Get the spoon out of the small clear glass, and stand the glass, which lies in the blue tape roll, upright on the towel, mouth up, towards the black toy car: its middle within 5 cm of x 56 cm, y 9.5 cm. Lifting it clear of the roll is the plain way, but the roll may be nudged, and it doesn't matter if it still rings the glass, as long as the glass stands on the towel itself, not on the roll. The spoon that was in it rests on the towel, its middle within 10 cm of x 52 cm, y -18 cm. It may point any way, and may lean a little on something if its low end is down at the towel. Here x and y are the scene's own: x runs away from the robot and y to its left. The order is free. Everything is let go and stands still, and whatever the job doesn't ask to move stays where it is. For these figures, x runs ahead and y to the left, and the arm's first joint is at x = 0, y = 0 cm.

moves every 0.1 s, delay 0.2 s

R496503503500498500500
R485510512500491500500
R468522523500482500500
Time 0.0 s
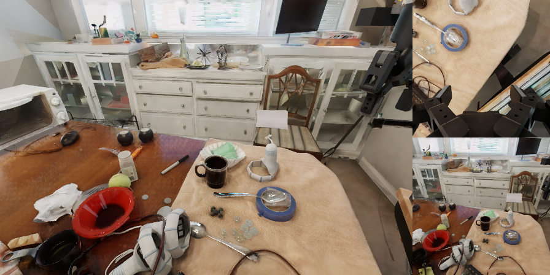C531 R580534328500600497595501530085

R447539534501471500500
R428557542501460501500
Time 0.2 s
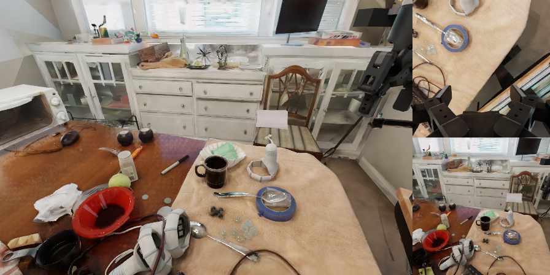C531 R578535329500600497594501533085

R413577544501452501500
R429565533501461501500
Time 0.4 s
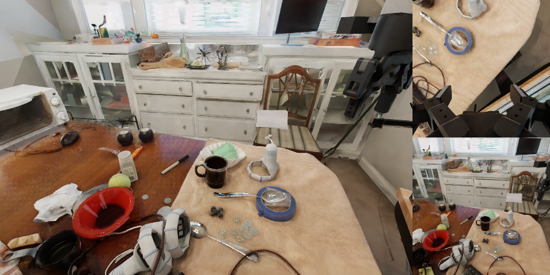C531 R571539334500600498589501545085

R424578528501458500500
R422588521501456500500
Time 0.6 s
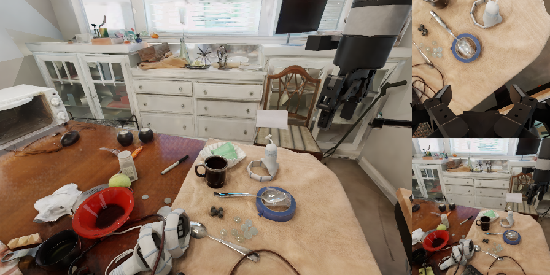C531 R559550341500600498576501565085

R419600514501453500500
R437581508501462500500
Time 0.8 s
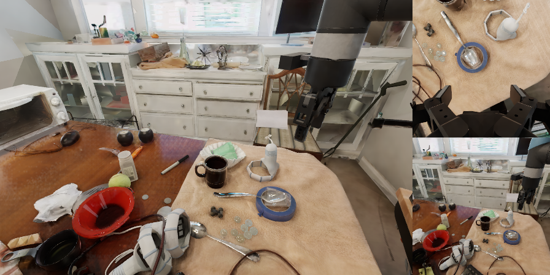C531 R552557343500600499568501574085

R443581502501464500500
R453573497501469500500
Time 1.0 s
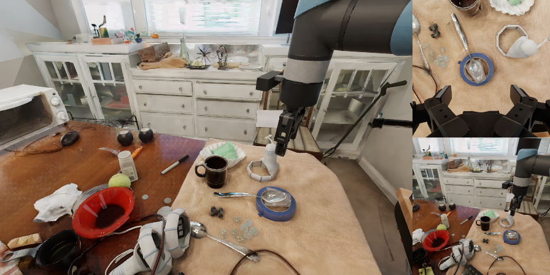C531 R541571345500600499549501587085

R463561496501475500500
R475543496500482500500
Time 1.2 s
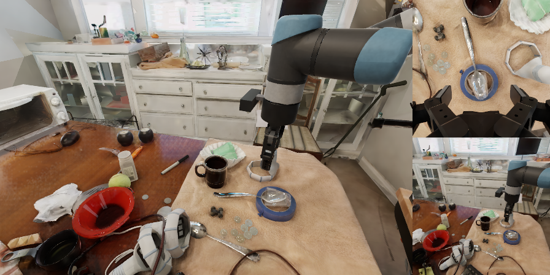C531 R536577345500600500540500592085

R485527497500489500500
R492515498500494500500
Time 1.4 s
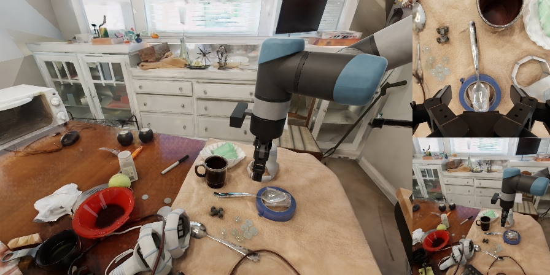C531 R532585345500600500530500595085

R496508498
R498504498
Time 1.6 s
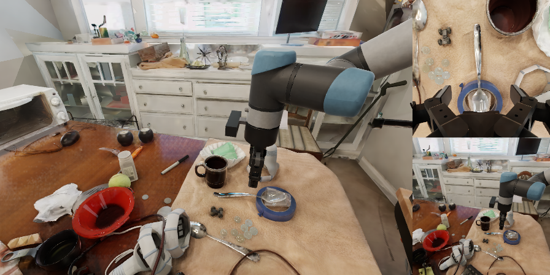C531 R530587345500600500526500596085

R499503498
R500502499
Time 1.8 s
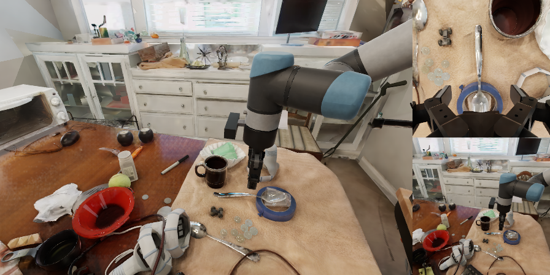C531 R530588345500600500526500597085

hold
hold
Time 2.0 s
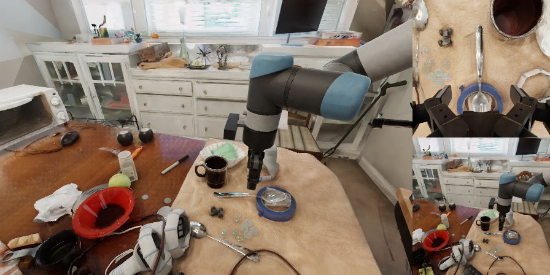C531 R530588345500600500525500597085

hold
hold
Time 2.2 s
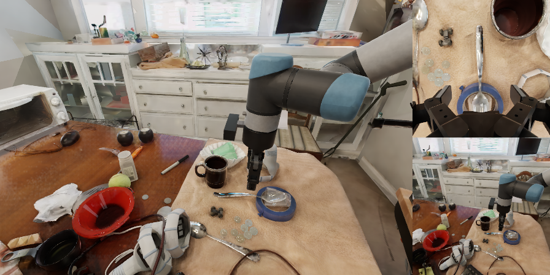C531 R530588344500600500525500597085

R500506500500500500470
R500512500500500500470
R499518499500500500470
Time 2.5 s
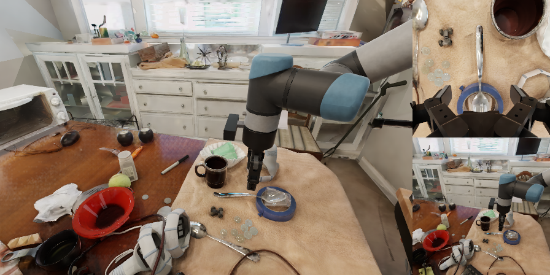C531 R530588344500600500525500597085

R499521499
R499519499500500499486
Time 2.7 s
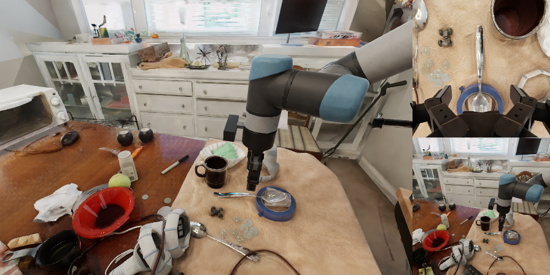C531 R530590345500600500525500597070

R499520499500500499470
R499521499500500500470
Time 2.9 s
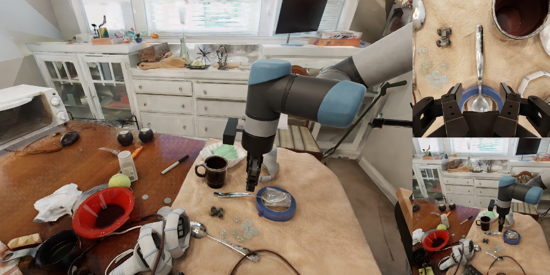C531 R529592344500600500525500597055

R498523500500500500470
R498524500
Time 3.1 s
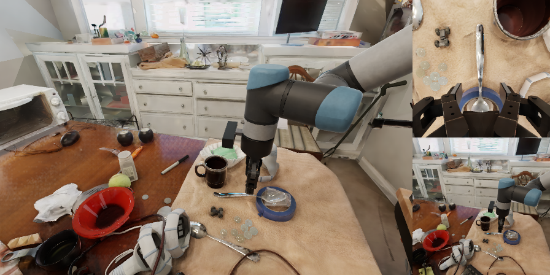C531 R529595344500600500525500597055

R499521500500499500485
R499518499
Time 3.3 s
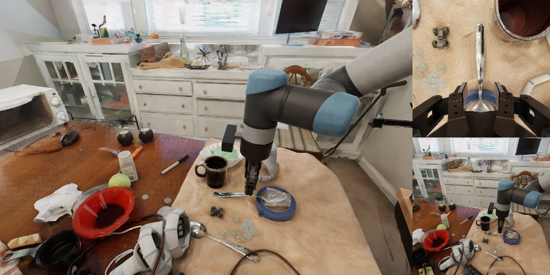C531 R529598345500600500525500597025

R500516499
R500513499
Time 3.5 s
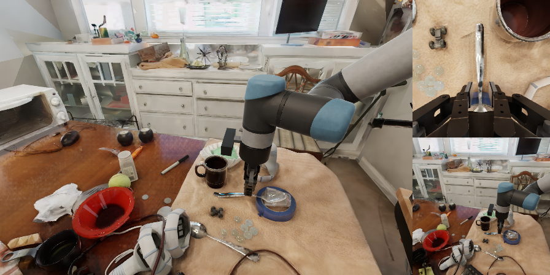C531 R529600345500600500524500597025

R501511499
R501508499
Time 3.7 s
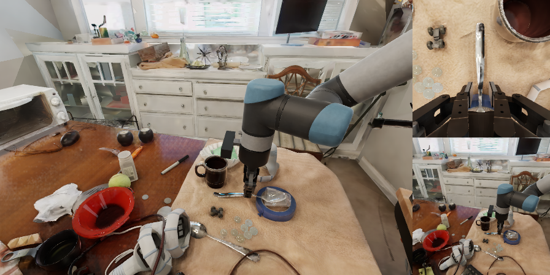C531 R529602345500600500524500597025

R501506499
R501504499500500500475
